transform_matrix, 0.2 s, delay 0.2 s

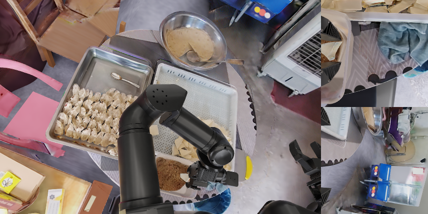R 474 -334 279, 93 26 -28, 27 -96 0, 94. L 218 16 66, 1 -10 -99, -99 -12 1, 38. Camera 67 346 913, 43 -12 -89, 28 -92 26
right matrix: 0.268 0.265 0.926 0.474 0.071 -0.964 0.256 -0.334 0.961 -0.003 -0.277 0.279; gripper: 0.094
left matrix: 0.118 -0.993 0.006 0.218 -0.988 -0.118 -0.102 0.016 0.102 0.006 -0.995 0.066; gripper: 0.038

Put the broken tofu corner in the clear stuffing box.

left matrix: 0.120 -0.993 0.008 0.219 -0.988 -0.120 -0.099 0.017 0.100 0.004 -0.995 0.085; gripper: 0.040
